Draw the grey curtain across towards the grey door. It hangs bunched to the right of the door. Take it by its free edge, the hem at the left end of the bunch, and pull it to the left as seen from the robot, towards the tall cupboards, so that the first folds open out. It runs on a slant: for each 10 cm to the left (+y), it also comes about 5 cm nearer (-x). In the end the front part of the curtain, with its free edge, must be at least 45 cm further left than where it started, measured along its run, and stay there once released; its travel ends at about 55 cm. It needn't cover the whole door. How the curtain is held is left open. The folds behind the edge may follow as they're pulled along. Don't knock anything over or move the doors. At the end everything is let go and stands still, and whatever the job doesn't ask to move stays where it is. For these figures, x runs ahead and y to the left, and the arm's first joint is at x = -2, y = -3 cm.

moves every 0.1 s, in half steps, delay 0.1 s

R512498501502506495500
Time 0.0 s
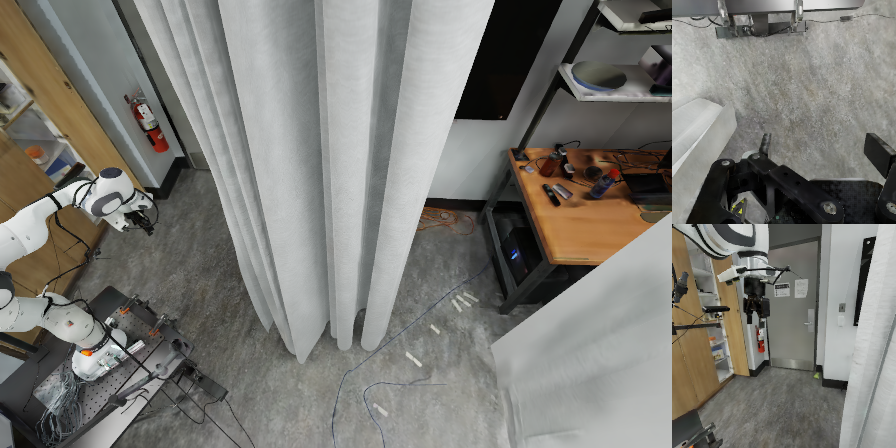C554 R294804461489599497418492556088e244722358

R523496502504512489500
R544492504503520479500
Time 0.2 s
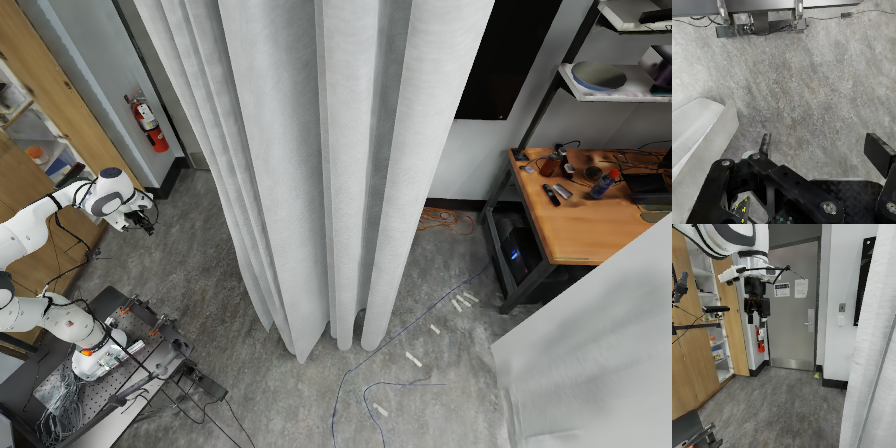C554 R297803462492600499420494560088e243723357

R554490503505526473500
R569488505507532468500
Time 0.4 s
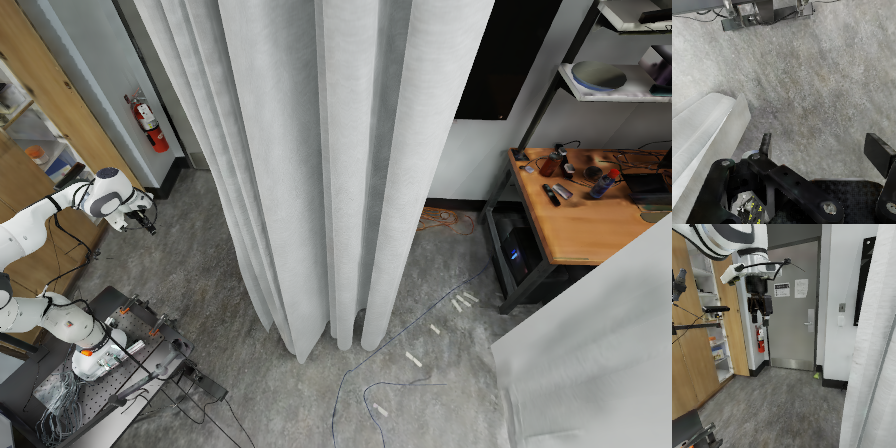C554 R302802462502600501426501567088e242723357

R577490504509536463500
R580488507508538461500
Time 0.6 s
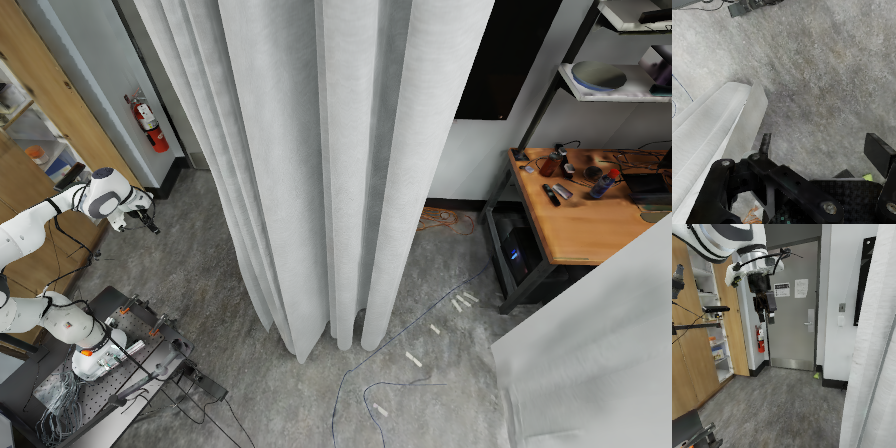C554 R311800463516599503437507577088e240723357

R577488508509538463500
R580486507507536464500
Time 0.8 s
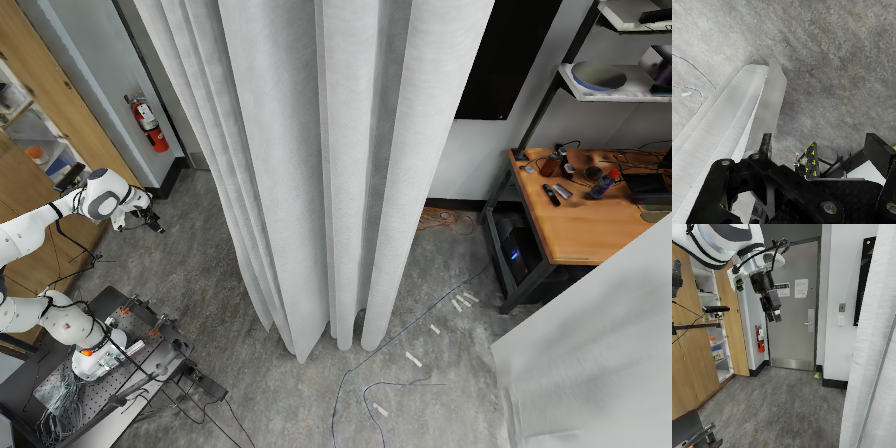C554 R319799464529596503450512586088e239723358

R582486506506536462500
R579488509506538462500
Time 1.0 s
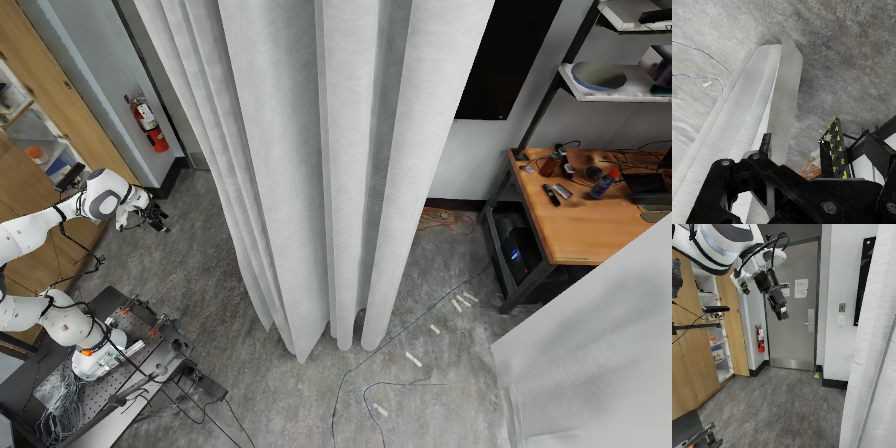C554 R327798464543591501464516592088e239723361

R581484508509538463500
R581484508509538463500
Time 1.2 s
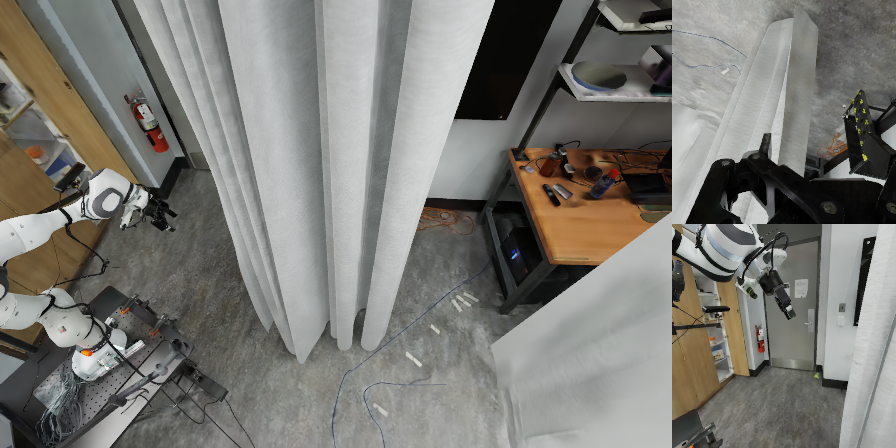C554 R336796465554584496481517597088e240723364

R581482508508538461500
R580484511506538462500
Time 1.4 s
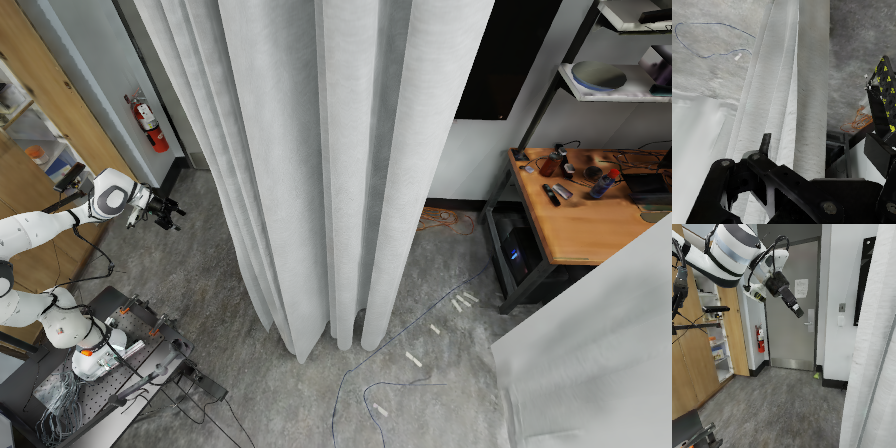C554 R344794465565576491497515599088e242722369

R580482511507538464500
R575482509508534465500
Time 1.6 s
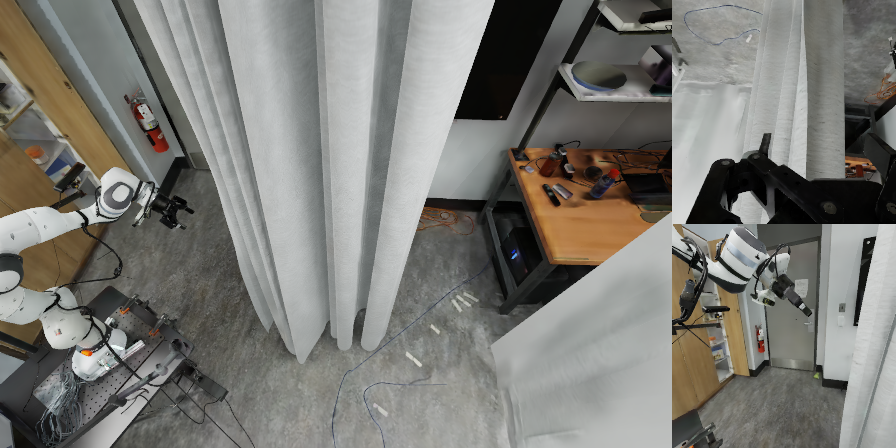C554 R353793466572567483513511598088e248723375

R568484508507530468500
R551488505503526474500
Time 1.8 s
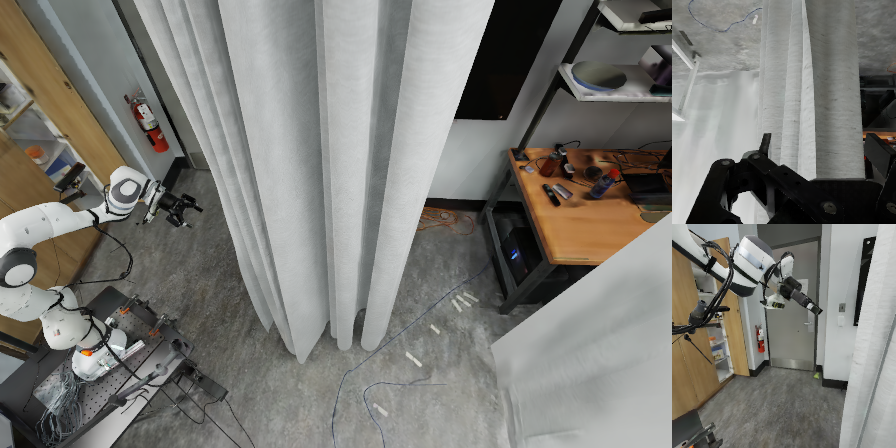C554 R360791466577559476525506597088e253724380

R545488506503522479500
R529490506504514485500
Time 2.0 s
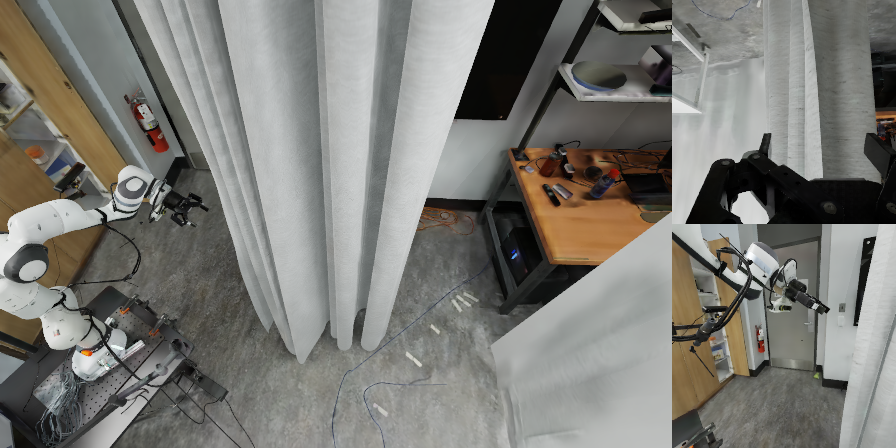C554 R365790467580552469535502594088e259725384

R519492502502508490500
R506496499
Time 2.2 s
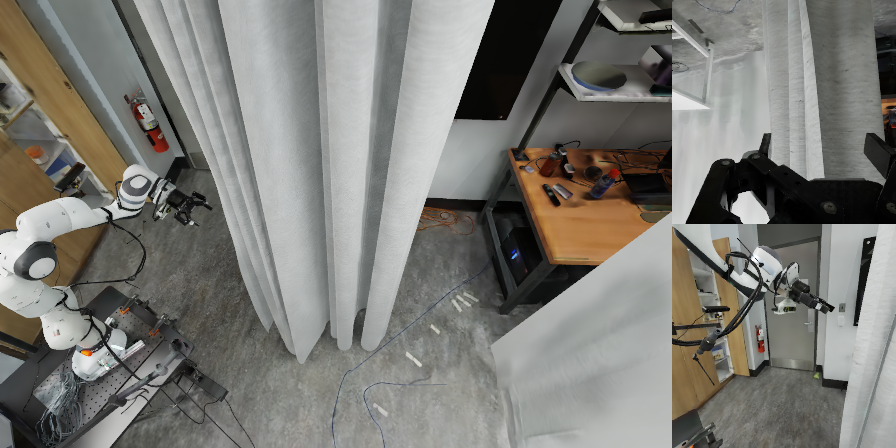C554 R367790467580550468537500593088e260725385

hold
hold
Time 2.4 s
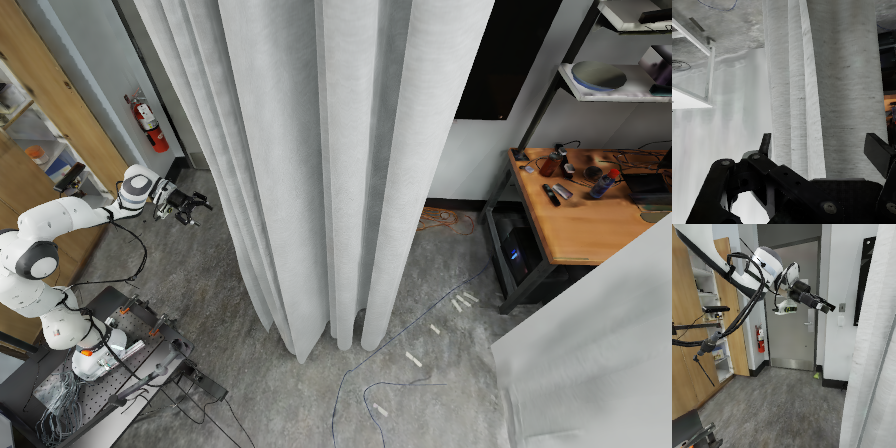C554 R367790467580550468537500593088e261726385

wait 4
R517500494
R537500489
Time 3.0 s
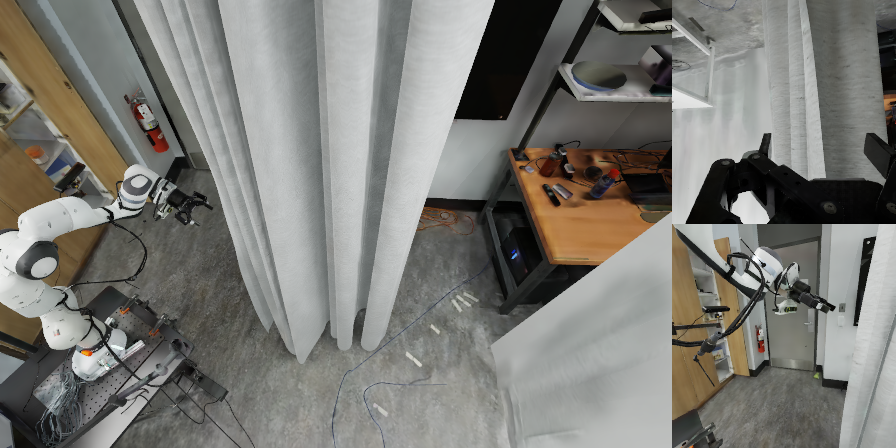C554 R367790467581549467538500593088e261726385

R560500483
R570500480
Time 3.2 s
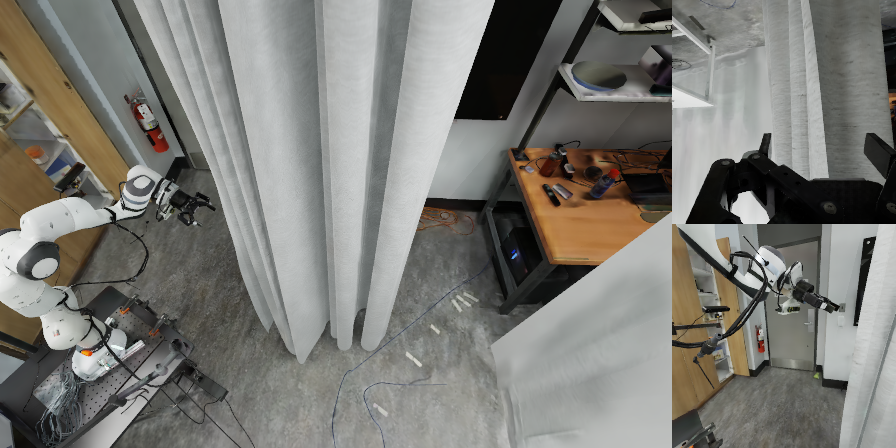C554 R373790465580549467538500593088e263726385

R567500478
R561500480
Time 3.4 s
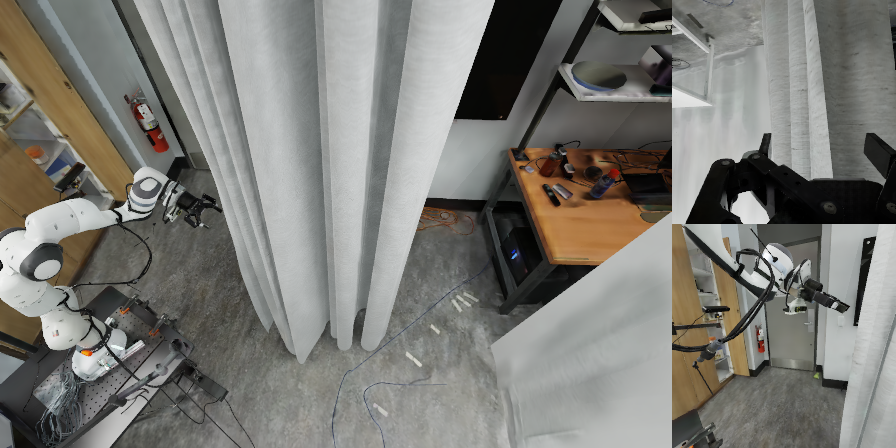C554 R382790462580549467538500593088e266727386

R549500486
R540498490
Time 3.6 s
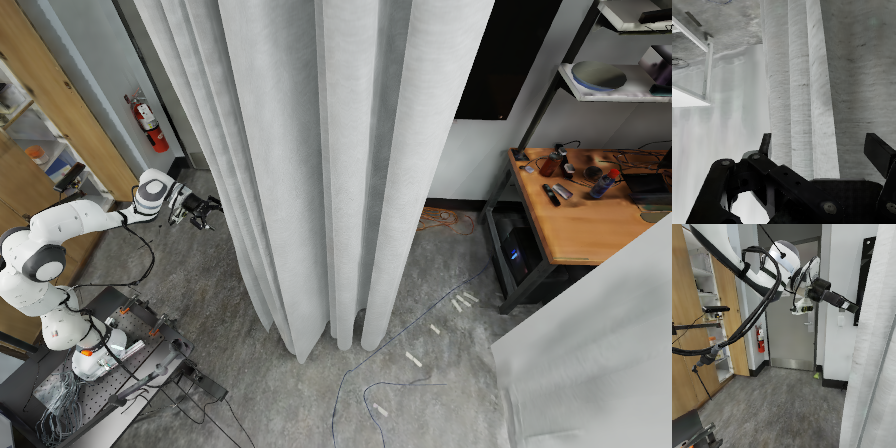C554 R386790460580549467538500593088e268727386

R528500494
R522500494
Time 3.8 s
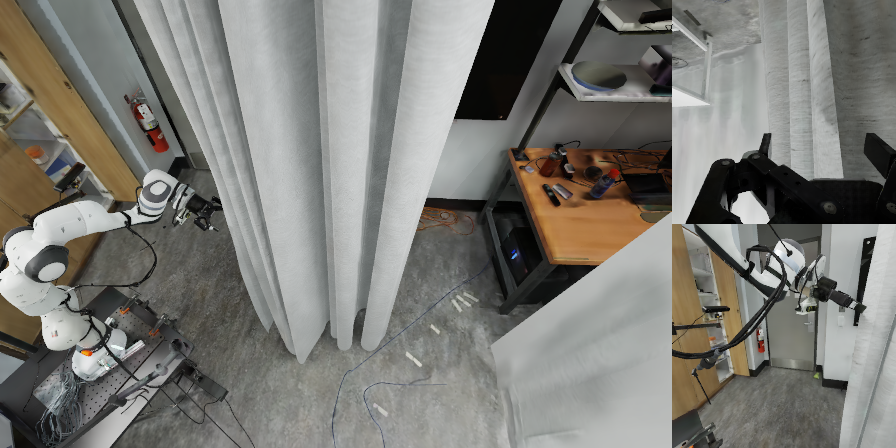C554 R389790459580549467538500593088e269728386

R510500498501498502460
R504498498501498502460
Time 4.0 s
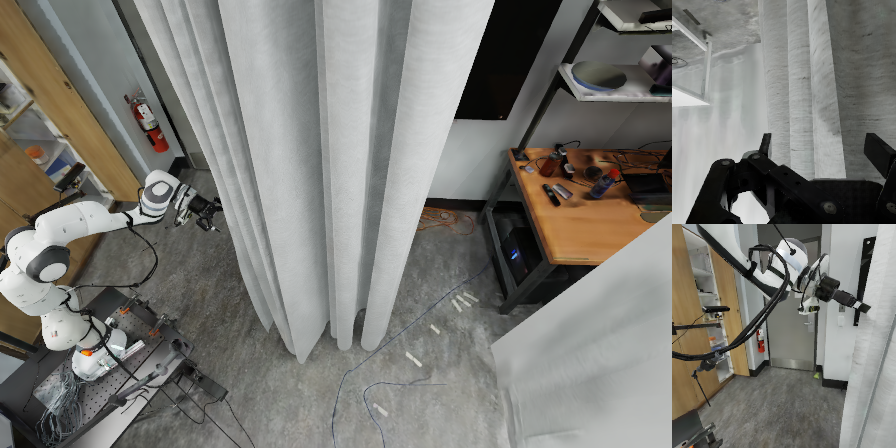C554 R391790459581550468537500593080e270728386

R499498498500500500460
R499500498500500500460
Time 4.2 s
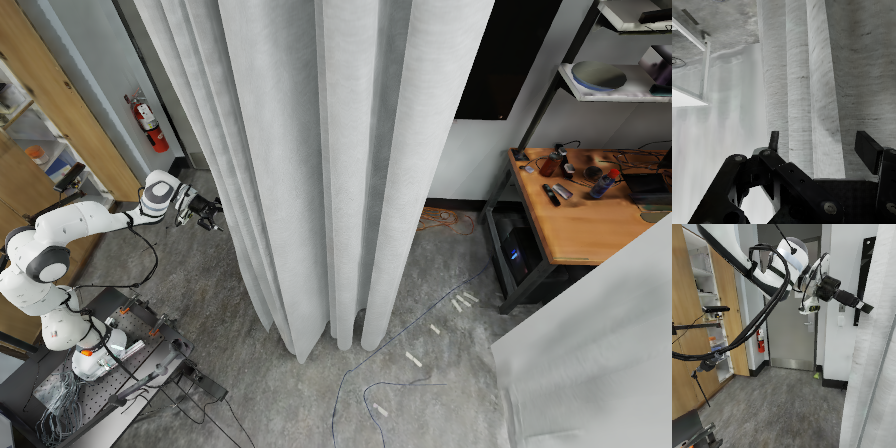C554 R391789459581550468537500593065e270728386

R499502498500500500460
R500502500501500502460
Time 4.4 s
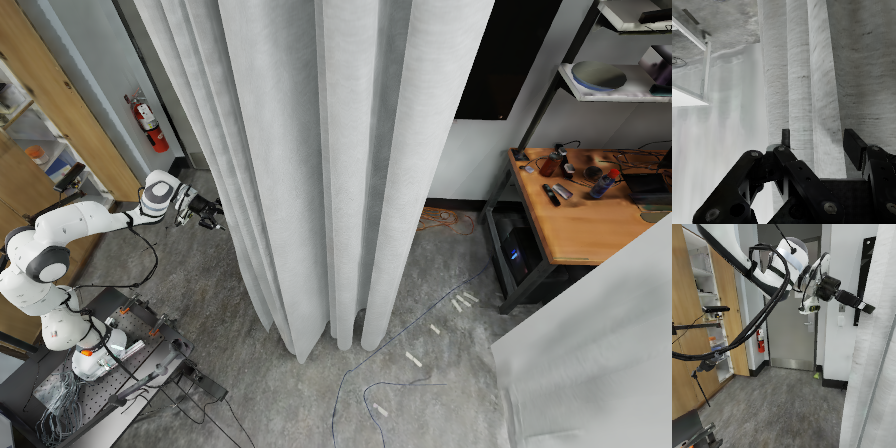C554 R391790459580550467537500593045e270728386

R500500500500500500460
R499500498500500500465
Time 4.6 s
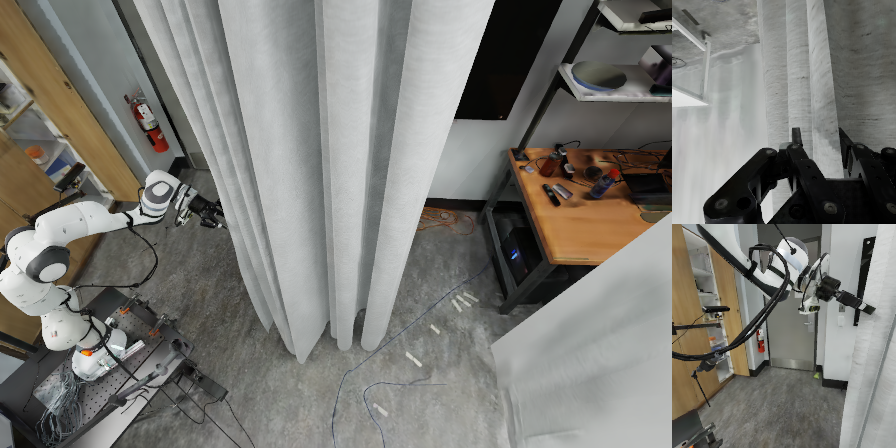C554 R391790459580550468537500593026e270728386

R499500498500500500475
R500500500500500500485
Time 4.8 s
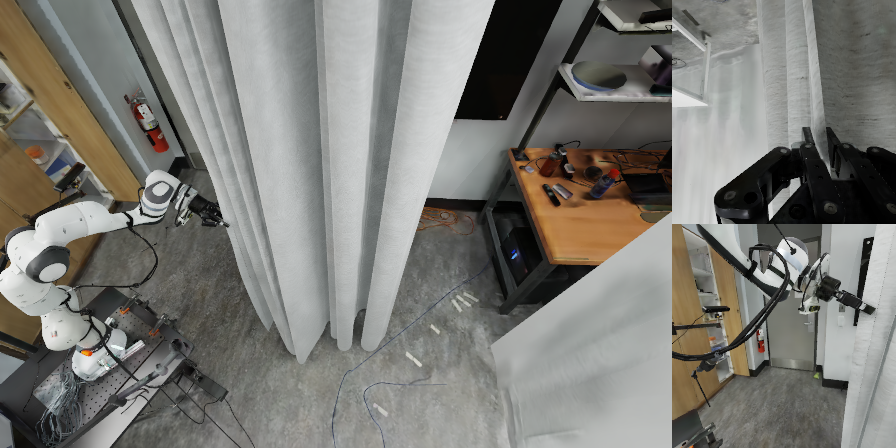C554 R391790459580550467537500593008e269728386

R501500502500500500492
R501498502500500500493
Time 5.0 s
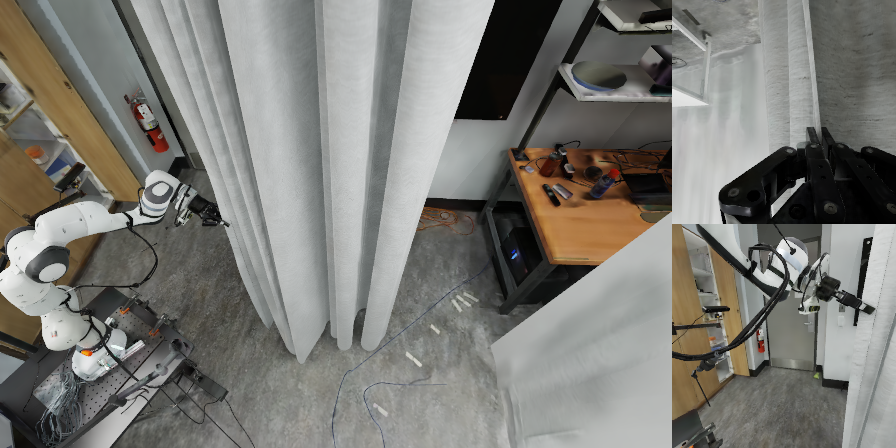C554 R391790459580550467537500593008e269728386

R501498502500500500493
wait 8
R488500499
R476500500500498500493
R445500501500494500493
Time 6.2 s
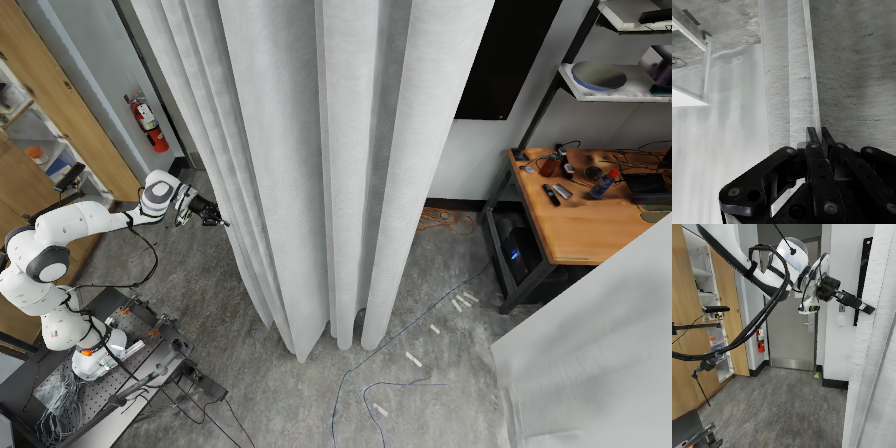C554 R390790459580550468537501593007e268727386

R424500502500492500493
R402500502502492499493
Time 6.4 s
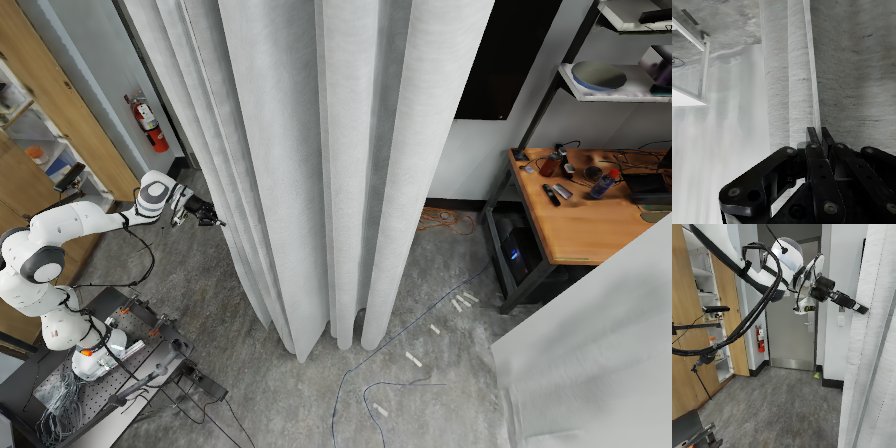C554 R382790460581550470534501594007e264726383

R393498502502490499493
R382498502502488499493
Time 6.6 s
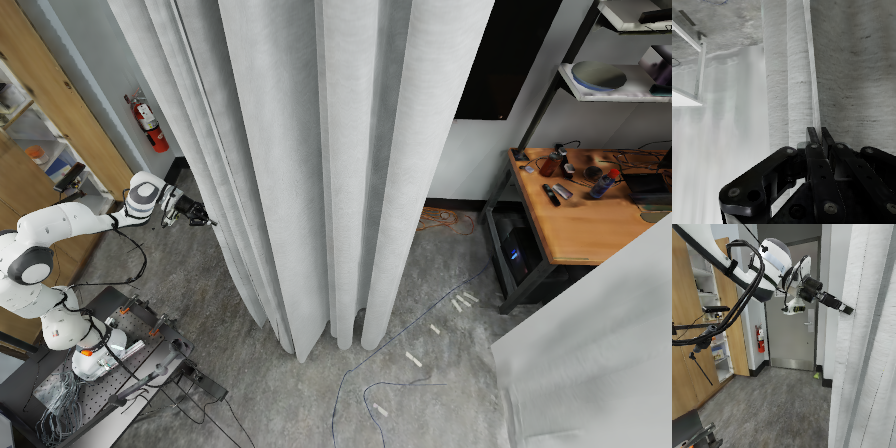C554 R371790460582550473531501595007e256724380

R377498502500488500493
R377498502500490500493
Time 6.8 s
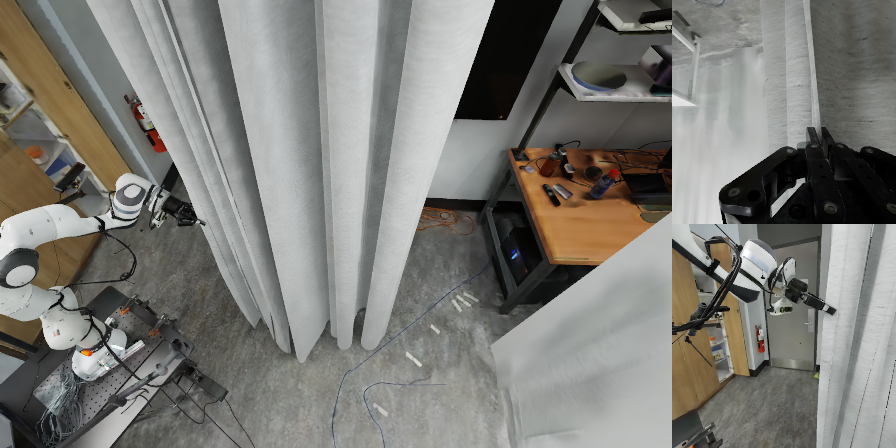C554 R359790461583550477526501597007e248723375

R379498501500490500493
R379498501501490497493
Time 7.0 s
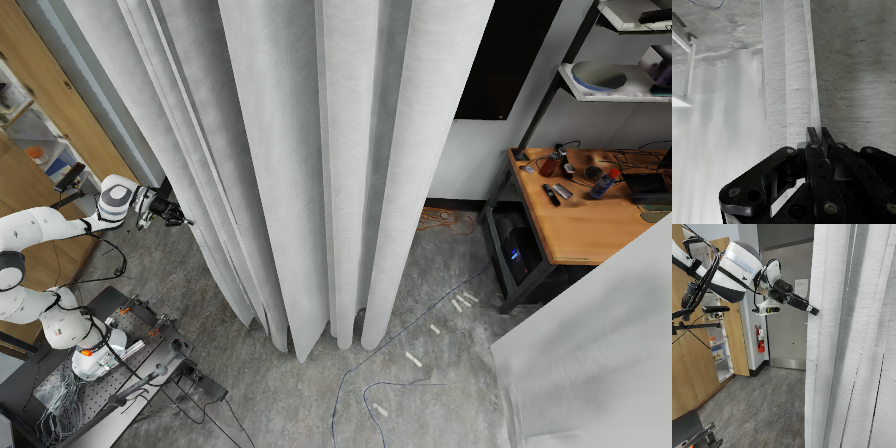C554 R346790462584551481522501598007e241723371

R379498501501490497493
R379498501499490498493
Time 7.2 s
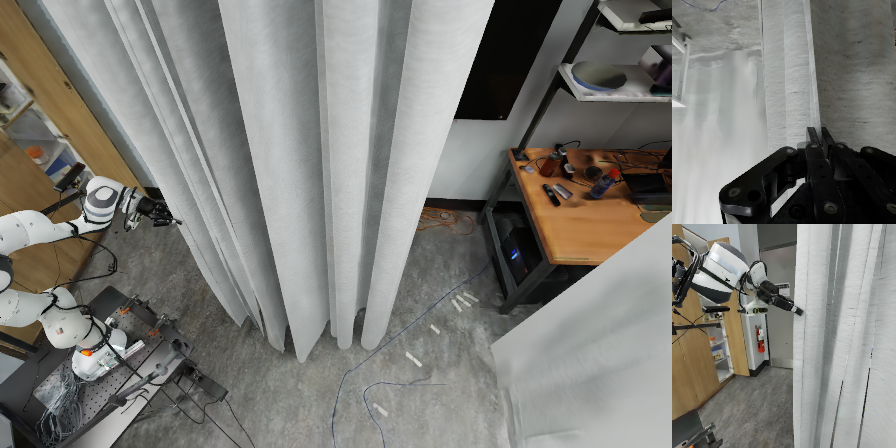C554 R333790463585550484518500598007e235723366

R381498500500488500493
R381498500500488500493
